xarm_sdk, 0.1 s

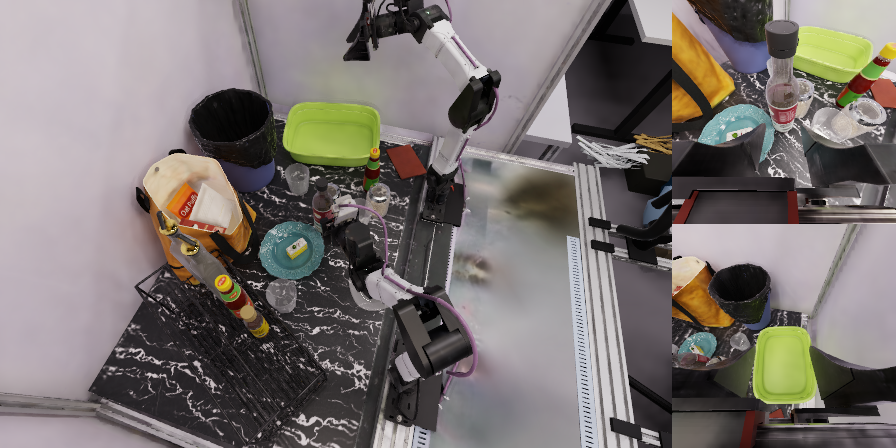R 378 -472 404, 95 18 -26, 18 -98 -1, 86. L 297 -31 155, 65 -74 -19, -75 -66 0, 58. Camera 142 451 972, 15 -49 -86, -96 -28 0
right.set_servo_cartesian([378.0, -471.9, 403.7, -177.9, -74.6, 8.4])
right.set_gripper_position(850)
left.set_servo_cartesian([296.6, -30.7, 155.3, 178.8, -78.9, -47.6])
left.set_gripper_position(570)

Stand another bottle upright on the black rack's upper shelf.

right.set_servo_cartesian([378.1, -471.6, 403.7, -177.9, -74.6, 8.4])
left.set_gripper_position(609)
